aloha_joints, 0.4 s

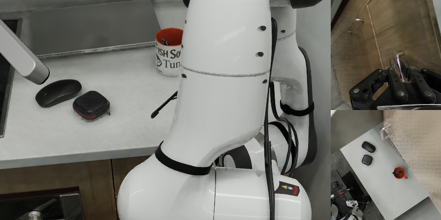R joints -11 25 -17 -163 130 116 -64, 355 -48 71, 73 34 -59, 67 -21 71, 18. Camera -404 100 990, 74 -7 -67, -9 -100 0
[-0.191, 0.433, -0.291, -2.850, 2.276, 2.027, -1.111, 0.22]

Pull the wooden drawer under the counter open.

[-0.161, 0.353, -0.283, -2.857, 2.240, 2.204, -1.004, 0.00]
